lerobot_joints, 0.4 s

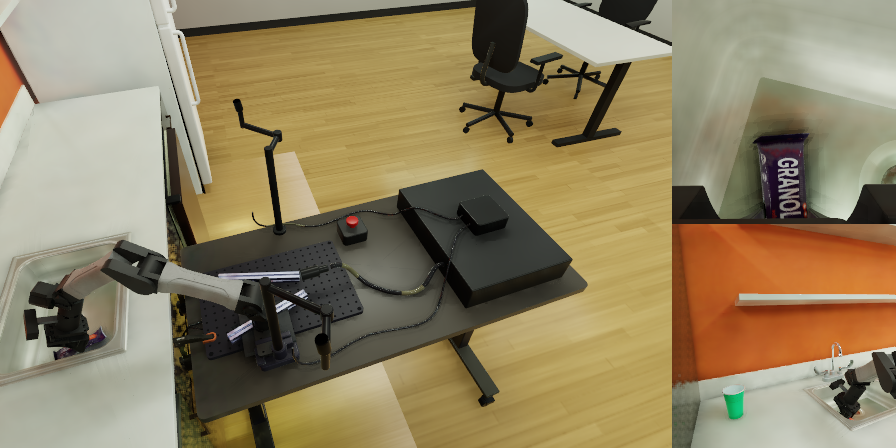R joints -21 160 127 -34 -18 -33, 543 -170 14, 46 17 -87, 30 -96 -3, 38. Camera -8 646 1117, -21 -69 -70, -96 29 0
{"j1.pos": -20.5, "j2.pos": 160.3, "j3.pos": 126.9, "j4.pos": -33.5, "j5.pos": -18.5, "j6.pos": -33.5, "grip.pos": 51}

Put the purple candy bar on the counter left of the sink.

{"j1.pos": -20.6, "j2.pos": 160.6, "j3.pos": 126.7, "j4.pos": -32.9, "j5.pos": -17.7, "j6.pos": -32.9, "grip.pos": 35}
